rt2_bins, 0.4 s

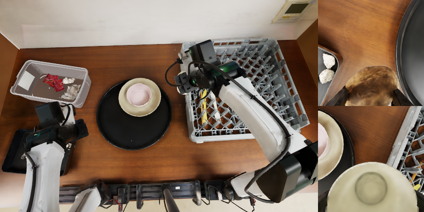R 402 -90 216, 46 21 -86, 41 -91 0, 75. L 242 341 130, 33 13 -94, 33 -94 -1, 41. Camera 69 27 794, 37 -1 -93, -4 -100 0

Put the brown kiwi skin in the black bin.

0 131 142 130 128 128 132 85 123 164 128 128 128 131 191
